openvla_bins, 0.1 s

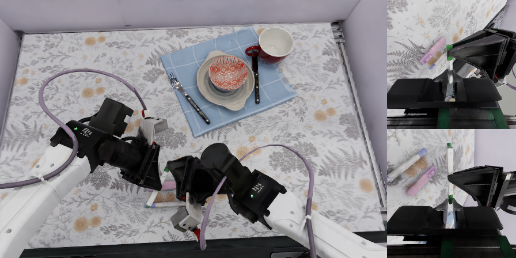R -54 98 629, -84 13 53, -52 -51 -68, 11. L -89 133 617, 63 38 68, 69 12 -71, 11. Camera 746, 0 -32 -95

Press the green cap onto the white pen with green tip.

129 125 128 130 130 131 99 127 132 127 123 127 128 0
